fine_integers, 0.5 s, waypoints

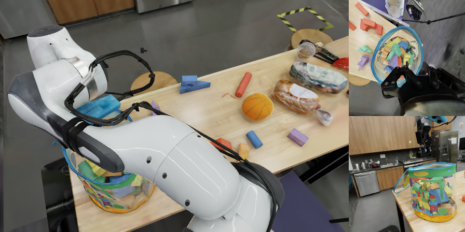R 403 199 372, -22 15 -96, -26 94 21, 51. Camera 3 147 1031, 44 -28 -85, -54 -84 0
40322,19905,37213,4240,-28976,-2685,5083

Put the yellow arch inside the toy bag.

done
